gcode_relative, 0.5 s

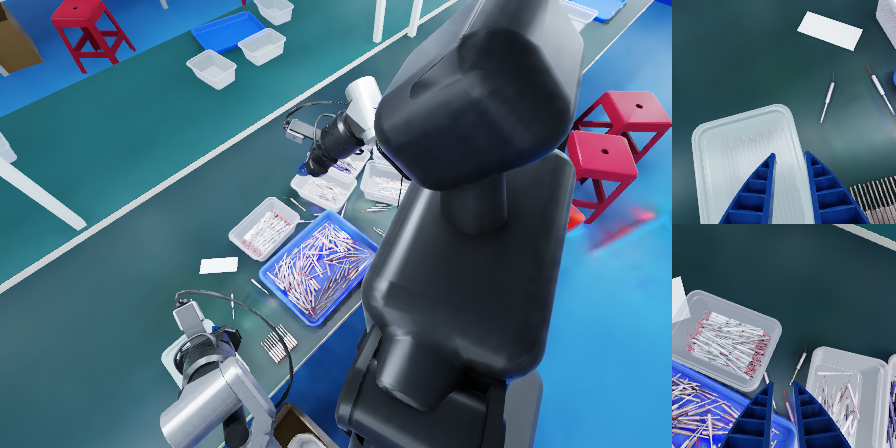R 393 -206 237, 60 11 -79, 19 -98 1, 15. L 383 249 165, 56 -28 -78, -49 -87 -4, 22. Camera 62 257 917, 22 -45 -86, -90 -44 0

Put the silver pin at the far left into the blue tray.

T1 G91 G1 X-11.7 Y6.1 Z-3.9 A-1.0 B4.7 C0.7 S14.1
T2 G91 G1 X10.3 Y-18.1 Z-19.9 A2.5 B3.9 C-3.9 S21.6
